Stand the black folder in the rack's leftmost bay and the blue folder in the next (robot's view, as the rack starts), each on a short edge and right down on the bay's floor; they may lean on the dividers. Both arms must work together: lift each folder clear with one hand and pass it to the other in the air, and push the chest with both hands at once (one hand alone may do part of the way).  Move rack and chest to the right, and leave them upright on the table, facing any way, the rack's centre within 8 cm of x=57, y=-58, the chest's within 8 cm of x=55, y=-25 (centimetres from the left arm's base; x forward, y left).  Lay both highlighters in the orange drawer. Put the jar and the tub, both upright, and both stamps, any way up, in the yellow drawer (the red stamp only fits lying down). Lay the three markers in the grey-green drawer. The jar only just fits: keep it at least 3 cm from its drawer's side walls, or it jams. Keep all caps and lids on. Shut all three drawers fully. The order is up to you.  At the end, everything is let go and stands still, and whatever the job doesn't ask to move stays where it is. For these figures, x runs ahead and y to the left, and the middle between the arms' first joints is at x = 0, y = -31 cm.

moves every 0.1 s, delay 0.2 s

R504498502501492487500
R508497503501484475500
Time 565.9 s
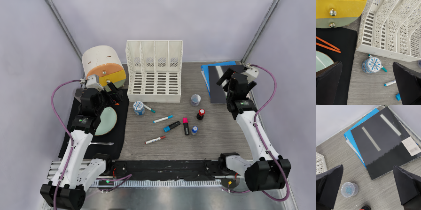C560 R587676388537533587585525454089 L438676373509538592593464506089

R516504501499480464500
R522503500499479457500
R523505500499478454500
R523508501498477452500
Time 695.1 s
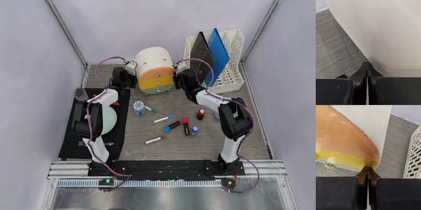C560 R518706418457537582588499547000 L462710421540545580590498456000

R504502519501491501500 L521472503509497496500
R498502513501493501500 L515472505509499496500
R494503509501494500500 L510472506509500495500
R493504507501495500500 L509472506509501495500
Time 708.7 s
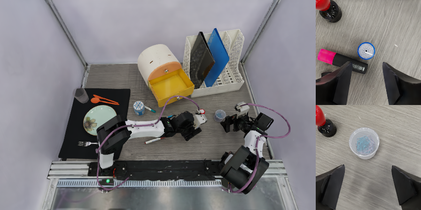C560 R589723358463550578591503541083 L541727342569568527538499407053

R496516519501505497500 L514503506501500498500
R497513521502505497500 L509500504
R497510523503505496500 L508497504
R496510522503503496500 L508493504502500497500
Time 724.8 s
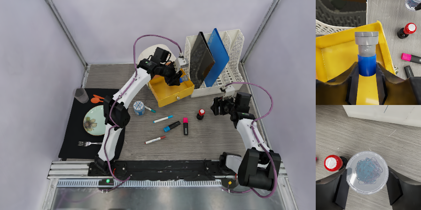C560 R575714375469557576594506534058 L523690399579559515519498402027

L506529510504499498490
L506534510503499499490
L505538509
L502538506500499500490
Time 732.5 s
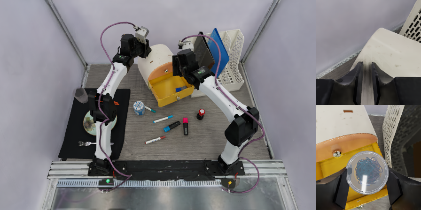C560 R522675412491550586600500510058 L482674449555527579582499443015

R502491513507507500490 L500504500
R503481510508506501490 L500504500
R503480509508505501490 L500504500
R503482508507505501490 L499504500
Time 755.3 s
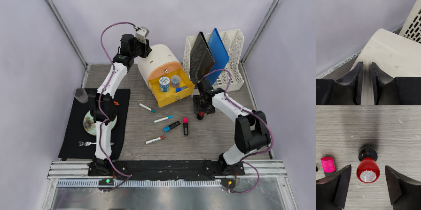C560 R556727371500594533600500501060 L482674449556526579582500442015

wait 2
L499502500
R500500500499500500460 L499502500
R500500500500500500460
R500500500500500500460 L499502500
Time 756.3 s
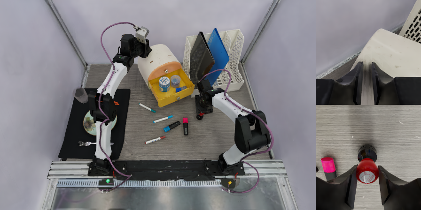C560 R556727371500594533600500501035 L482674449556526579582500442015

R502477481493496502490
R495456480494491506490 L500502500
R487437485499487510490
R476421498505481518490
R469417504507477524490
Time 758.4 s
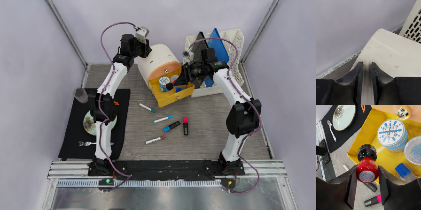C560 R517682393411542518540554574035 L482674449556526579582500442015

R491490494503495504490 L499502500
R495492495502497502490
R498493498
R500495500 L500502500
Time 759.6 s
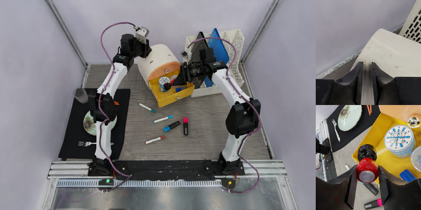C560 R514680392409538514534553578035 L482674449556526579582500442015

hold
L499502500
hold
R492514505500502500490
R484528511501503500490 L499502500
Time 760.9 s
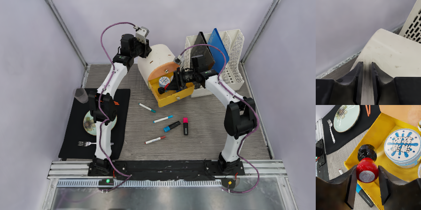C560 R506690392408536514532550581035 L482674449556526579582500442015

R499527505495502498514 L499502500
R499527504495502498510 L499502500
R499527504494502498509 L499502500
R499526503494502497500
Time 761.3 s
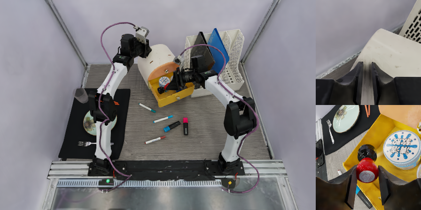C560 R506690392408535515532549581040 L482674449556526579582500442015

R500518502495502498500
R500508500 L499502500
R510487503500504499500
R520471508501508499500
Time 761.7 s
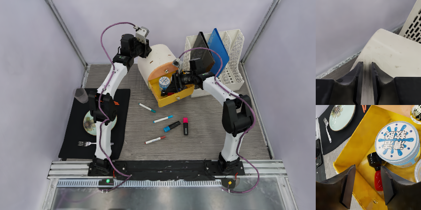C560 R505697393409538514534553578045 L482674449556526579582500442015

R523453505504513501500
R524434502508518503500
R533427488512529506505 L499502500
R540434474514538508505 L499502500
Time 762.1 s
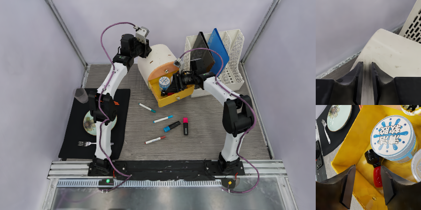C560 R508696394410540519540554574045 L482674449556526579582500442015

R543461472513545510508
R541477482514549512500 L499502500
R533500493514549513505
R527518497512548513500
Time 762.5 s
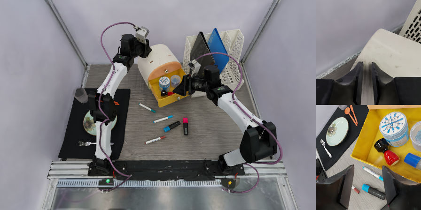C560 R519683382420534550560549563051 L482674449556526579582500442015

R519529499511541511500 L499502500
R514531501511537508500 L499502500
R507514516512527507500
R501498529512519506500 L499502500
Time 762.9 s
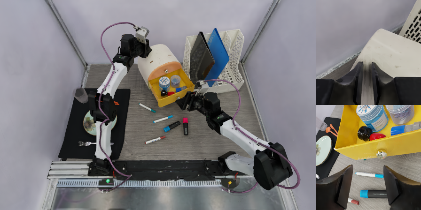C560 R523697374443528577577550539054 L482674449556526579582500442015

R498490541510514505500 L499502500
R496492540506510503500 L499502500
R495488532505507503500 L499502500
R495484527505505503500
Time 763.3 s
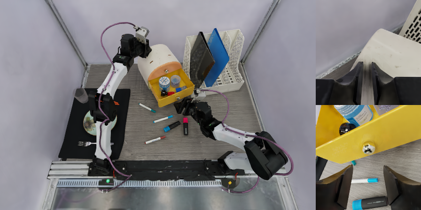C560 R522708377455527585583548528054 L482674449556526579582500442015

R499481519506504503500
R500481515506503502500
R501480513506503502500
R502479513506503503500
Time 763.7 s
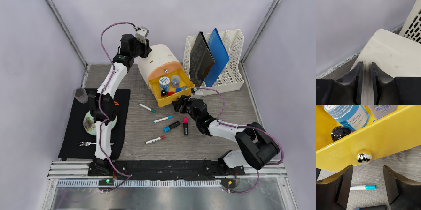C560 R520711381457528586584548526054 L482674449556526579582500442015

R502480513506503503500
R502480513505503502500
R502482512505503502500
R502488509503503501500 L499502500
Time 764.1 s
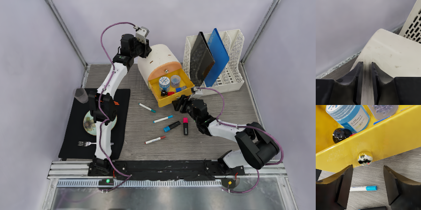C560 R520709382457526586583548527054 L482674449556526579582500442015

R503496504
R502500501
L499502500
L499502500
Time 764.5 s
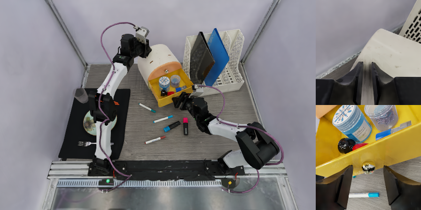C560 R520705384459523588583549526054 L482674449556526579582500442015

hold
hold
R495501514 L499502500
R489502527499498499500
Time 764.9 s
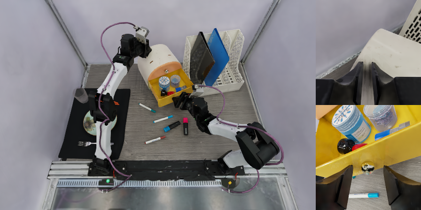C560 R521705384459522589583549526054 L482674449556526579582500442015

R485505537498498498500
R483508537497498498500
R482509533497497498500
R480510531496497498500
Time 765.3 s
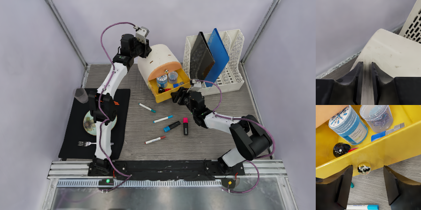C560 R518705394461523589584548524054 L482674449556526579582500442015

R479509532496497498500
R478508532497497499500
R478506531498497499500 L499502500
R478505529499496500500 L499502500
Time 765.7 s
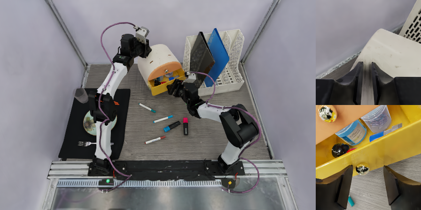C560 R513705407462524589584548523054 L482674449556526579582500442015

R481504521499496500500
R485503514499496500500
R489503507499496500500
R491502504499497500500
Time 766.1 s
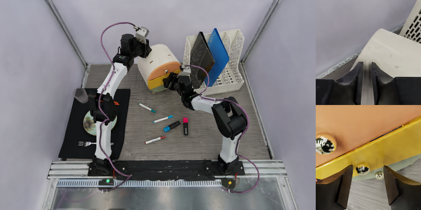C560 R508705417462522590584548524054 L482674449555526579582500443015

R492503503 L500502499
R494503502 L501502498
R495503501 L501502497
R495502501 L501502497
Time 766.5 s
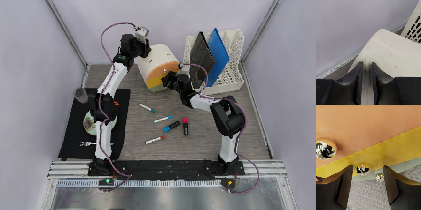C560 R506705418460523589584548525054 L482674450555525580582500443015

R495503501 L501502497
R496502500 L501502497
R497503500 L502502497
R497502500 L501502497
R497502500 L501502497
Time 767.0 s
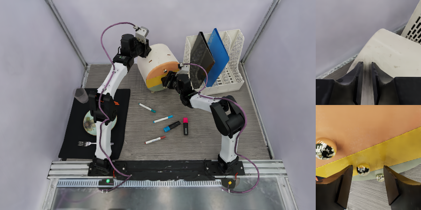C560 R506705419460523589584549525054 L482674450554525580583501444015

R497502500 L502502497
R498502499 L501502497
R498502499 L501502497
R498502499 L501502497
R498502499 L502502497
R498502499 L502502497
R498502499 L501502497
R498502499 L501502497
R498502499 L502502497
R498502500 L502502497
R503502486 L498497487496503502500
R509502473500502500500 L494493476493504505500
R514501462497502498500 L497475469497506505505
R520497454495503497500 L501457463501507504505
R511466462497501499500 L500468449499507505517
R504450470 L500477438497508505514
R500445485499500501500 L500485423497509506527
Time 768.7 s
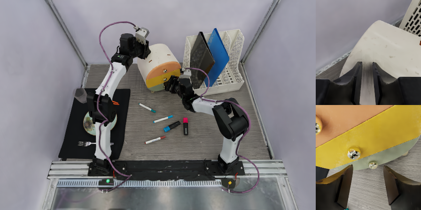C560 R510707412463526589586547522054 L481674445555533577581501442020

R498445497500500501500 L503491417497510507519
R493459508500500501500 L507493419499511505518
R500500500500500500500 L500500500500500500506
R500500500500500500500 L500500500500500500500
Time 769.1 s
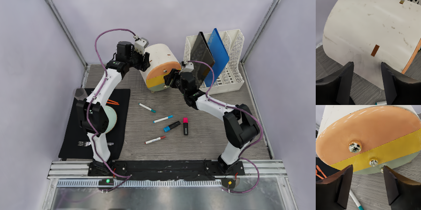C560 R509689411463522590585548523054 L478678425555547569579500438049

R501514496 L505492518
R500509496497499498500 L504483515507499497500
R501504495 L504459514514499495500
R501502494 L505442519521499493500
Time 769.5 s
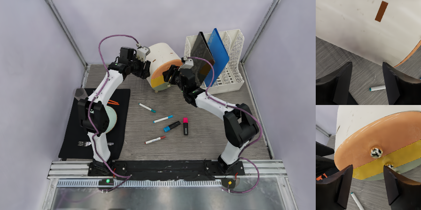C560 R508686413463519591584548524054 L476693419552563558578494438053

R501502494 L504435522523499492500
R501503494 L504434523524499492500
R501502494 L504434523524499492500
R500501495 L504435523524499492500
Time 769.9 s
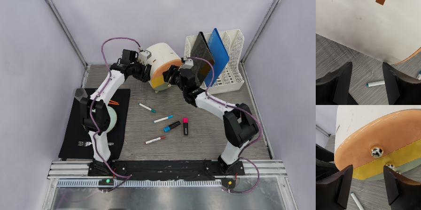C560 R508686413463520591584548524054 L477697417551567554578492438053

R500500495 L504439522522499492500
R500499496 L503451520519499493500
R500497496 L504471516513499495500
R501497497 L503491512507500497500
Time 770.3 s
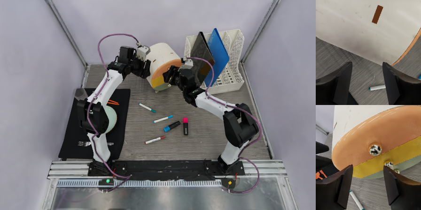C560 R508688413463522590585548523054 L477686419553557562578496437053

R500497497 L502503509
R500500498 L501507506
R500504499 L501509504
R500505499 L500512502
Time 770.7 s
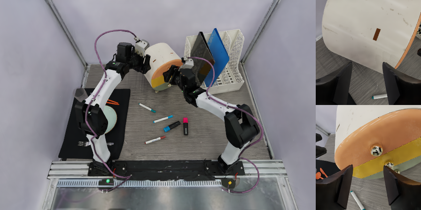C560 R508686412463520591584548524054 L478678422555549568578500437053

R500504500 L500514501496500501500
R499502500 L500514500496500501500
L500513500496500501500
L499509499497500501500
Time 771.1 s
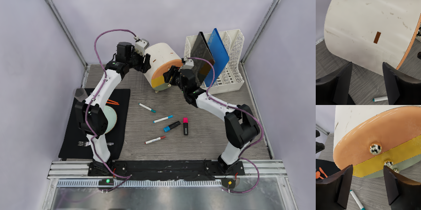C560 R509687412463521590585548523054 L478678423555547568578500437053

L499505498
L499503497
L499502497
L500502497
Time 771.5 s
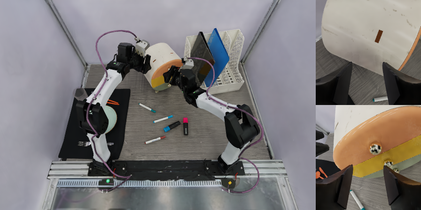C560 R509687412463521590585548523054 L478680423555549568578499437053

L500501498
hold
hold
hold
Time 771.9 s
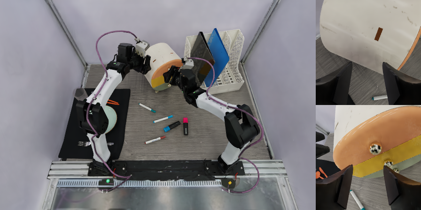C560 R509687412463521590585548523054 L478681423555550567578499437053

R509501498498493500500 L501495486499500501500
R518501494495486499500 L501492473498501502500
R518499502496487499500 L503480469503502502500
R515492510498492500500 L505459470512503501500
R498493516500494500500 L510467472513504500500
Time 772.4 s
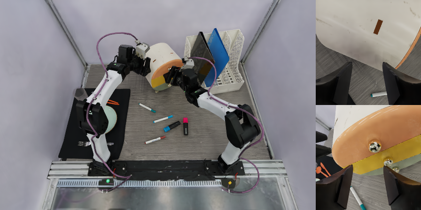C560 R511688412457523587583548528054 L478685420554554564578497437053

R486494522500495501500 L511488473509505501500
R485500523500497500500 L508511479504504503500
R489508518 L504524485499503504500
R494507510 L502512493501501503500
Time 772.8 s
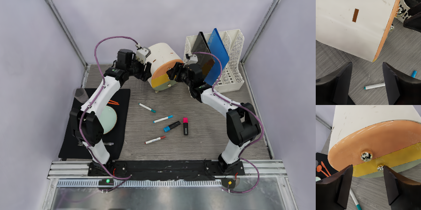C560 R512686417453523586581549531054 L480682409557553563575498434053

R496499507 L501495499505501502500
R496494505 L502484503508500501500
R497494505 L502483503508500500500
R497495504 L502483503508500500500
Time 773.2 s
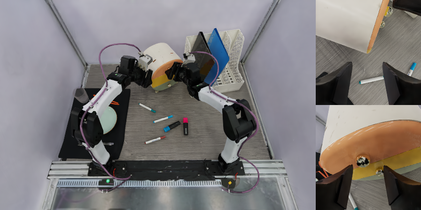C560 R511689419453525585582549531054 L480690405556558559574496433053

R498497504 L502483503508501500500
R498501502 L501484502507501500500
R499504500 L501486502506500500500
R500504500 L500492501503500500500
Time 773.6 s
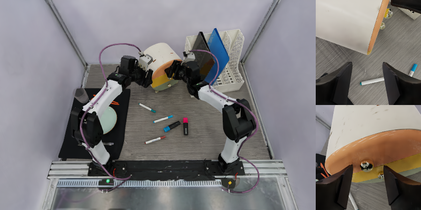C560 R511687420453523585581549532054 L481689406556556560574498433053

hold
L500503500
L499504500
L499504500
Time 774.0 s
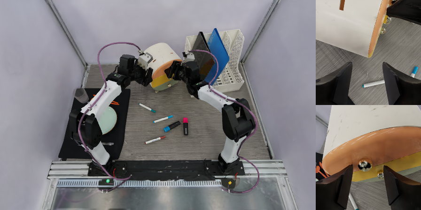C560 R510689420453525585582549531054 L481685406557553563574501432053

L500504500
L500503500
L500503500
L500503500
L500503500
L500503500
R499495502501499501500 L500503500
R499491504502499502500 L500503500
R499492504 L500502501
R500496503
R502500502500500501460
R502501502500501500460
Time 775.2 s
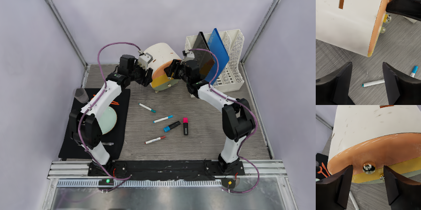C560 R510686421451523584581549533054 L481686406557554562574501432053

R502500502500501500460
R501498501501501501477 L500497501
R501498501501501501477 L500497501
R501498501501501501477 L500498500
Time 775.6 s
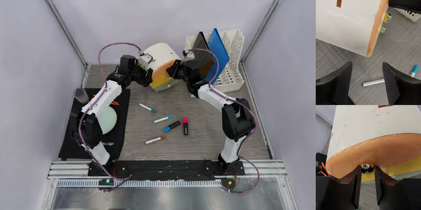C560 R510687421451524584581549533023 L481687406556555562574501432053

R511498488 L501498500
R521497475502500501490 L501498500
R529503458499499500490
R535507447496499498490
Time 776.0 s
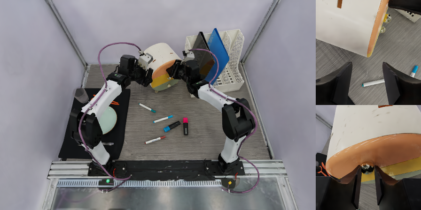C560 R510687420451523584580549533023 L481687406556554562574501432053

R535509445495500498490
R534510446495501498490
R532507448497501498490
R531504450498502499490
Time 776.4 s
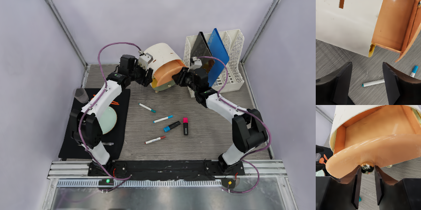C560 R518687406450523583580550534023 L481686406556554562574501432053

R524500461500502500490
R518496471
R511496484
R508496491
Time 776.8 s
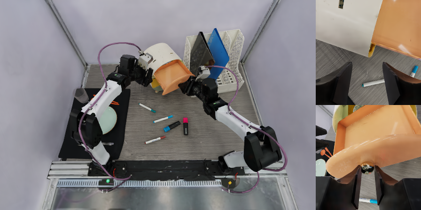C560 R525687393450523583580549534023 L481686406556554562574501432053

R506496494
R506496494
R506496494
R506496494
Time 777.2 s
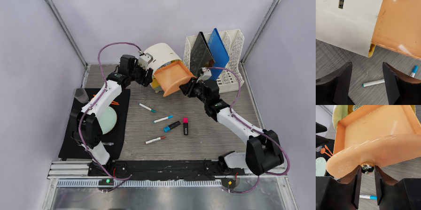C560 R526687391450524583580549534023 L481686406556554562574501432053

R506496495
R504496498
R503496501
R502496502
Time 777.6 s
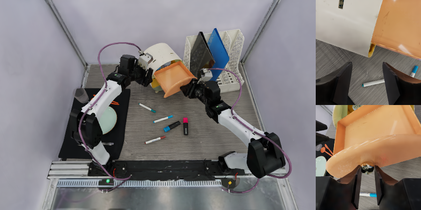C560 R527687389450524583580549533023 L481686406556554562574501432053

R502496503
R502496502
R501497502
R501497502
R501497502
R501497502
R501497502
R501497502
R501497502502501501527 L501506489502501503500
R501497502502501501527 L503512478503502505500
R501497502502501501526 L505525458499503506500
R496507497498498499500 L506533443496504506500
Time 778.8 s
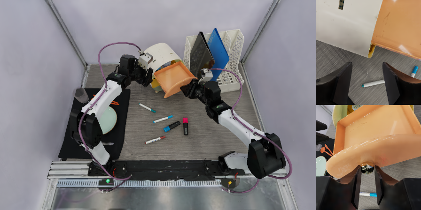C560 R528685390452522585580549533035 L481687406557554562573501432053

R493519495494496497500 L509537438495504506500
R493522494493496497500 L510541438495504507500
R501533478489494493506 L516551440493505508500
R510544462486492490506 L520560442490505510500
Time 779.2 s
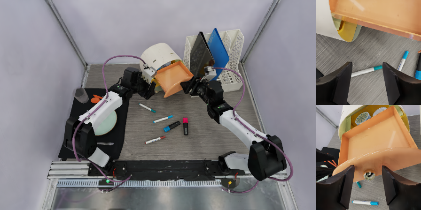C560 R529680391454515587580549534049 L484696388558559555568501427053

R521535451488492489500 L528557446491505509500
R528512447493492490500 L533550450492504509500
R543502459495497488500 L538547450493506509500
R553510469492500485500 L540551450491508510500
